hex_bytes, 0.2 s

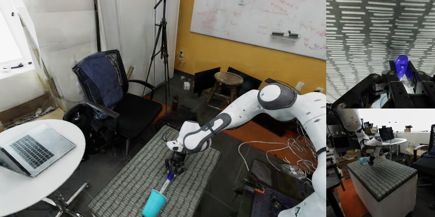R 102 912 514, -28 84 -47, 86 0 -52, 21. Camera 951, 4 62 78, 100 -6 0

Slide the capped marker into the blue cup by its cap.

6D47EB8DF7FB80C7ECFFF
